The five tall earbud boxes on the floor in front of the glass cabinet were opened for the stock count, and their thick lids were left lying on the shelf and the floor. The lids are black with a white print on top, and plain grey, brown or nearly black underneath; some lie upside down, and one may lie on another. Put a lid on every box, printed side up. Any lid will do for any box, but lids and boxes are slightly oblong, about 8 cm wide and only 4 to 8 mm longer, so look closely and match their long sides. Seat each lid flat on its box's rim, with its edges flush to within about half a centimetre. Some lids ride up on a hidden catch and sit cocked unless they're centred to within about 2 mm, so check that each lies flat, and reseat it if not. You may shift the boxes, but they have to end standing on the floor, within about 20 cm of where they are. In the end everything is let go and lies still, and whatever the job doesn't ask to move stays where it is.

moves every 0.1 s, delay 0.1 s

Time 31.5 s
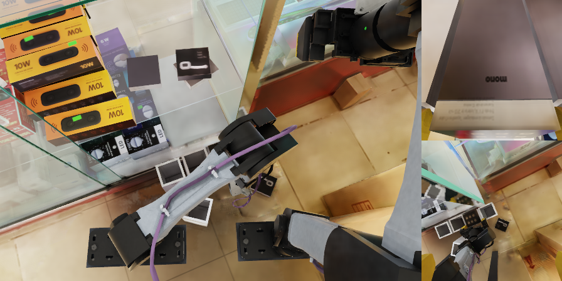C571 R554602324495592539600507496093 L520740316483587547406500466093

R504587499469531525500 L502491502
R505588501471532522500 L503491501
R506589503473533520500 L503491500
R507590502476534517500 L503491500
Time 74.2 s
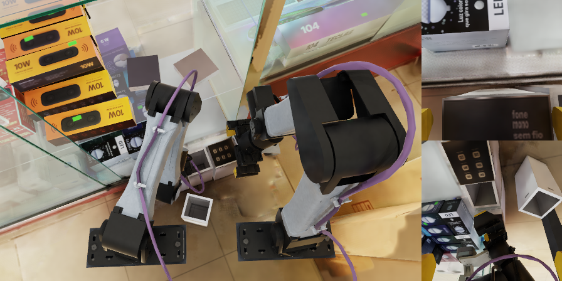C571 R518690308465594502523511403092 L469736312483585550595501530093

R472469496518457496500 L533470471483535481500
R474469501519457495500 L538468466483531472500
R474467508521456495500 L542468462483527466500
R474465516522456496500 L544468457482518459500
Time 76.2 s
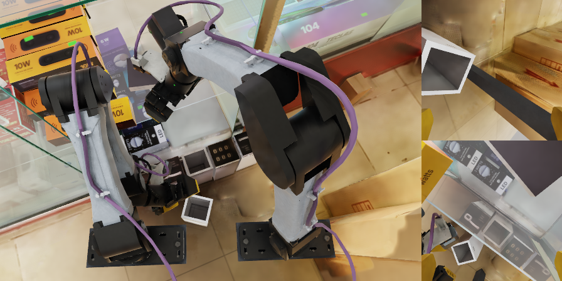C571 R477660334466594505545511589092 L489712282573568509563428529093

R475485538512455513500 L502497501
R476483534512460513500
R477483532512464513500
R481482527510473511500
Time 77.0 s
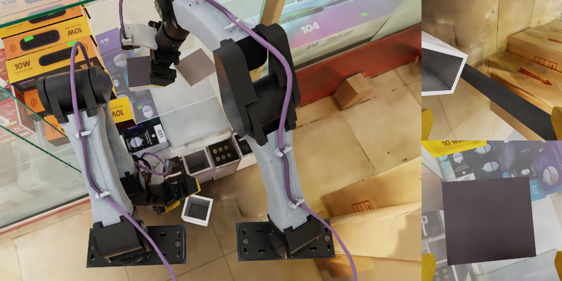C571 R467659356453588501490493599092 L490711283575565510561426529093

R493488499500497506500
R494488500500498506500
R494488500500498505500
R495489500500498505500
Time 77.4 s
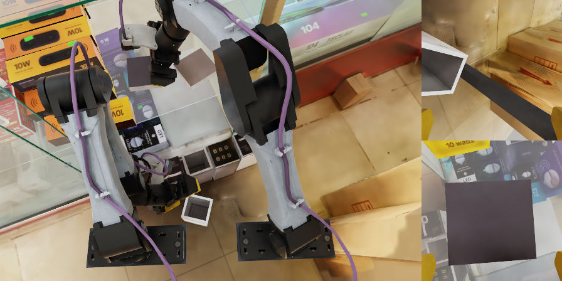C571 R467658356452588500488493599092 L490711283575565510561426529093

R496490501500499504500
R497492502
R499495502
R499497501
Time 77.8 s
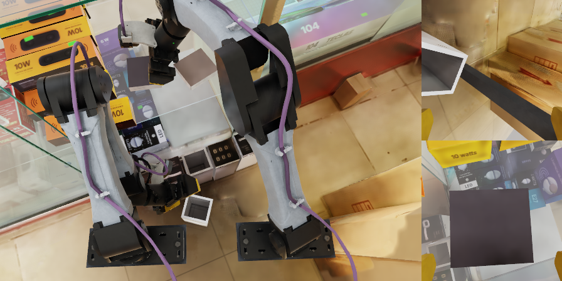C571 R466656356449586499487493599092 L490711283575565510561426529093

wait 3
R495505498499500499500
R489509496498499499500
R485515495497499498500
R484522494496499498500
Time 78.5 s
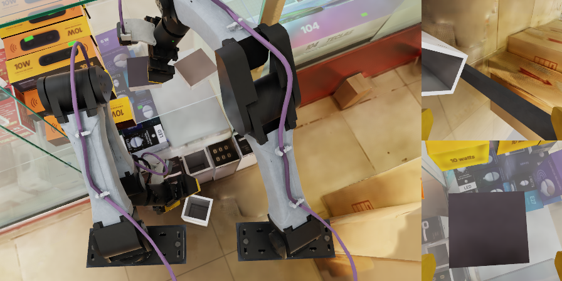C571 R465655357448585499487493599092 L490711283575565510561426529093

R485526491495499497500
R488525492496499497500
R491520496497500498500
R492517499
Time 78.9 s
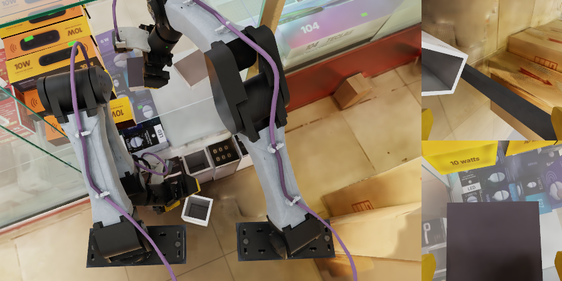C571 R462661355450586495484496599092 L490711283575565510561426529093

R492516500498500498500
R492516500
R492516499
R494517496497500498500
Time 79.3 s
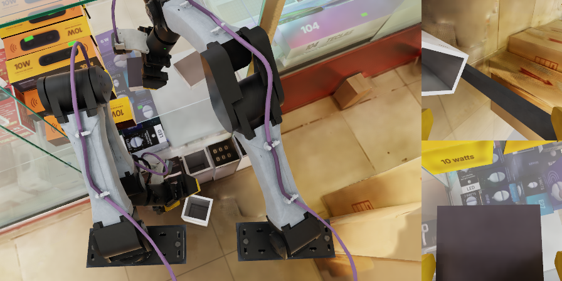C571 R460663356450586495484497599092 L490711283575566510561426529093

R494516495498500498500
R494516495498500498500
R495516495498500497500
R496516495497500497500
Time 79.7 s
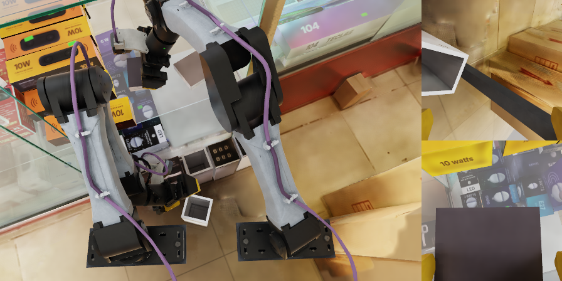C571 R460664356450586494483497599092 L490711283575566510561426529093

R496516495498500497500
R497516495498500497500
R498516495498500497500
R499516495498500497500
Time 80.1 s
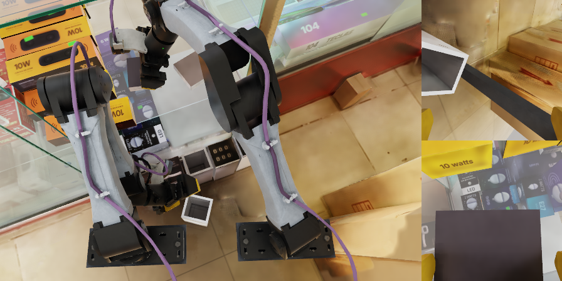C571 R459664356450586494484497599092 L490711283575566510561426529093

R500515495498500497500
R500515495498500497500
R500515495498499497500
R500515495498499497500
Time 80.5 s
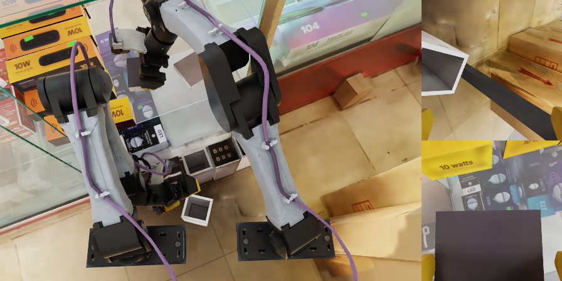C571 R459664356450586494484498599092 L490711283575566510561426529093

R500514495498499497500
R500514495499499497500
R500514495499499497500
R500514495
R500514496
R500514496
R501514496
R500492497502501500500
R499469498505502502500
R499458497506503503500
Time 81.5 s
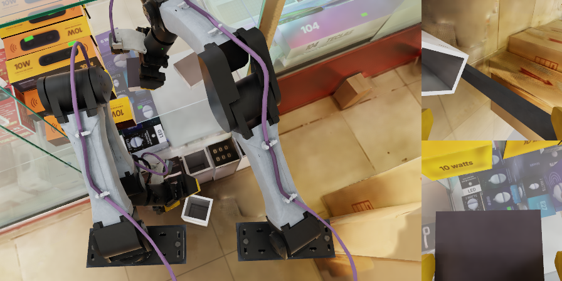C571 R459664356450586494485498599092 L490711283575566510561426529093

R498446496508504505500
R500458499507503504500
R502469505506502503500
R502478510506502503500
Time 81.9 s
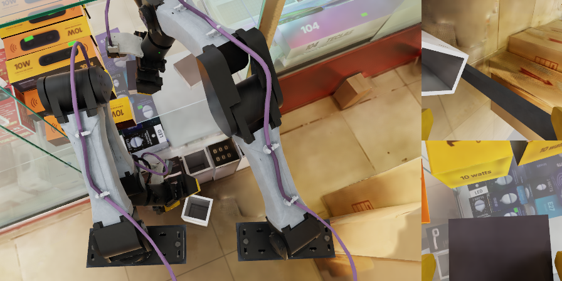C571 R458662351450586492486501599092 L490711283575566510561426529093

R503484511506501502500
R502487511505501502500
R502490511505501501500
R502490511505501501500
R502490511505501501500
R502488511505501502500
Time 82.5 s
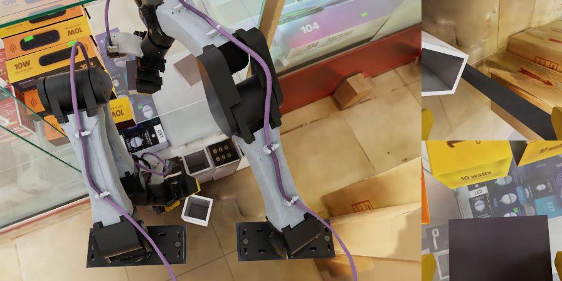C571 R458662351450586492486501599092 L490711283575566510561426529093

R502487512506501502500
R502487511506501502500
R500487509505500502500
R500487507504500502500
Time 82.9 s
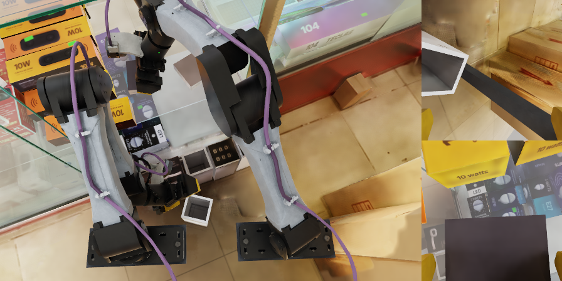C571 R458663352450587493486500599092 L490711283575566510561426529093

R500488505503500502500
R500489504503500501500
R501490503
R501490502
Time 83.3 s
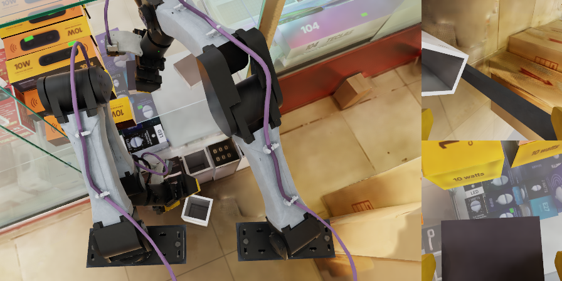C571 R457662353450586494486499599092 L490711283575566510561426529093

R501491502
R500491502
R500492501
R499496500
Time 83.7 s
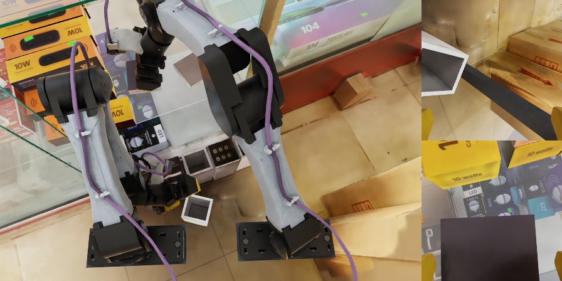C571 R458660354450586496486497599092 L490711283575566510561426529093

hold
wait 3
R502505499499499500500
R505510498498499499500
R505513497498499498500
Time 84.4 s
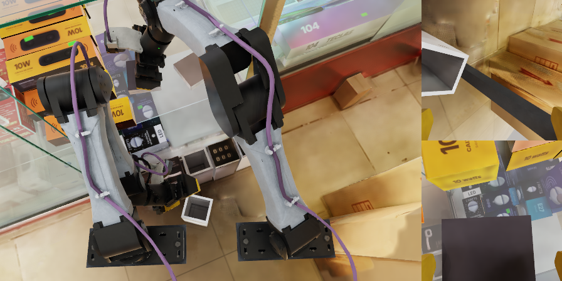C571 R458659354449586496486496599092 L490711283575566510561426529093

R505517497497499498500
R504520496496499498500
R504523496496499498500
R504526496495499497500
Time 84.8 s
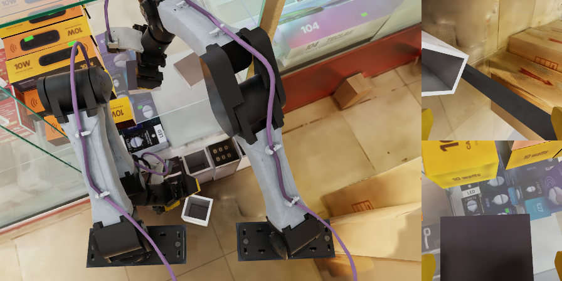C571 R458659354449586496485495599092 L490711283575566510561426529093

R504529496495499497500
R504531496494499497500
R504534496493500496500
R504534496493500496500
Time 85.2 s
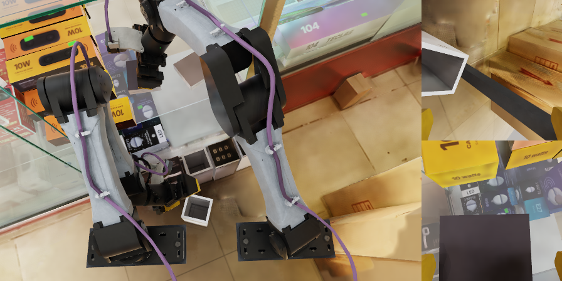C571 R458659354449586497484494599092 L490711283575566510561426529093

R504533496493500496500
R504533494493500496500
R505532494493500496500
R505532494493500496500
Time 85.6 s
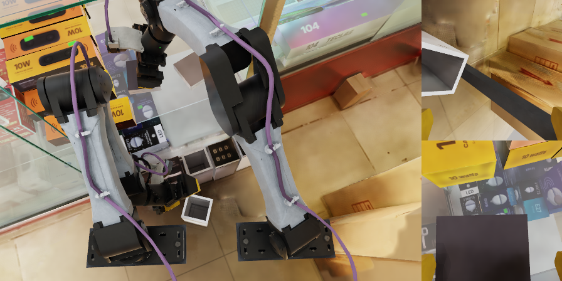C571 R458660355449586497484494599092 L490711283575566510561426529093

R505532494493500496500
R504529494494500497500
R503520495495500498500
R503516496497500498500
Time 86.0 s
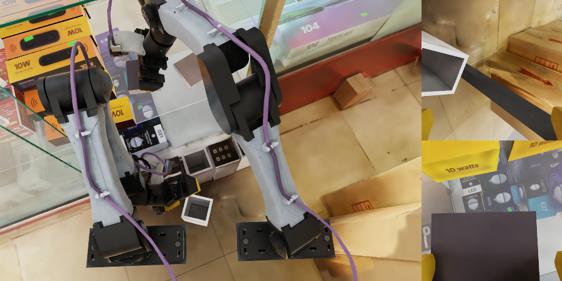C571 R458664354450586494484497599092 L490711283575566510561426529093

R503516495497500498500
R503516495497500497500
R503515496497500497500
R503515496497500497500
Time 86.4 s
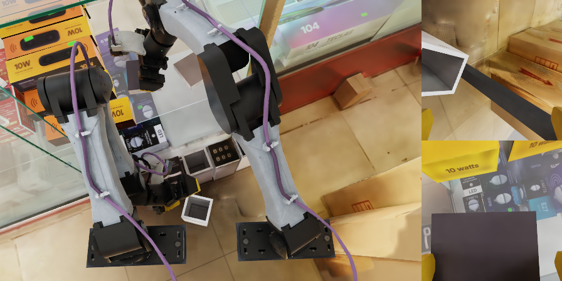C571 R458664354449586494484498599092 L490711283575566510561426529093

R503514496498500497500
R503514496498500496500
R503514496498500496500
R504514497499500496500
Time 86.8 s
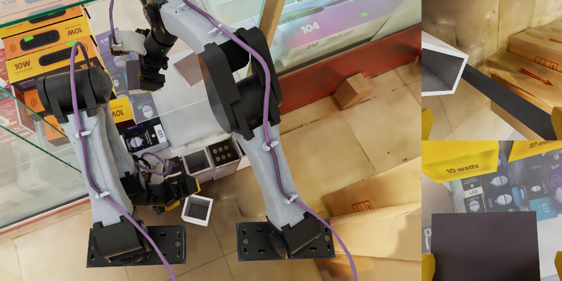C571 R458664354448585493484499599092 L490711283575566510561426529093

R504514497499500496500
R504514497499500496500
R504514497499500496500
R504514497499500496500
R502491497502501498500
R499468497505502501500
R499456494506503503500
R499444491508503504500
R498449491507502504500
R494453495507501505500
R492469497505500504500
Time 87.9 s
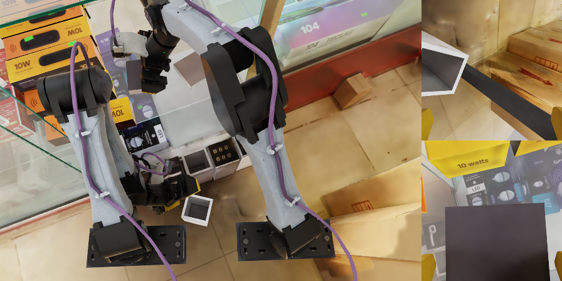C571 R460662352450586494486499599092 L490711283575566510561426529093

R493483497503499502500
R493486498502499502500
R493488499502499502500
R493488499502500503500
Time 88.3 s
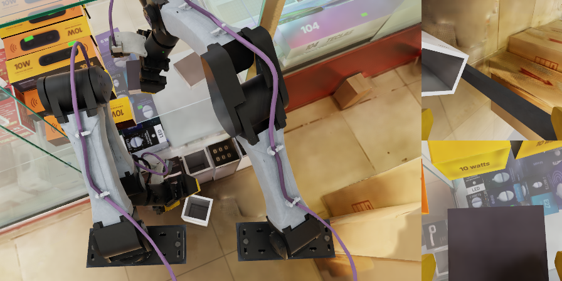C571 R460662352450587494485498599092 L490711283575566510561426529093

R493486499502500503500
R493484500503500503500
R493483500503499503500
R493483499503499503500
R493483500503499503500
R493484500503500503500
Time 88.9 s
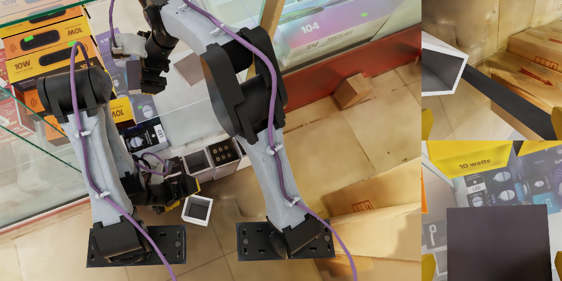C571 R460663352451587493485499599092 L490711283575566510561426529093

R494484500503500503500
R495484501502500503500
R498485501502500503500
R499485502
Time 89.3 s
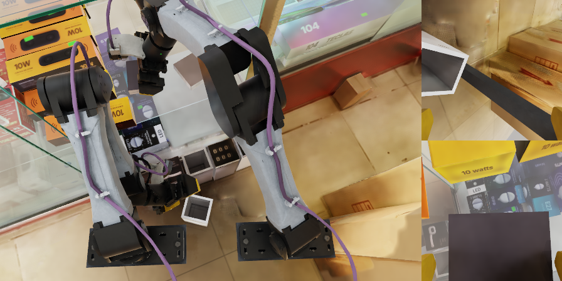C571 R459663351451587494484498599092 L490711283575566510561426529093

R499486502
R499488501
R499492501
R500498500
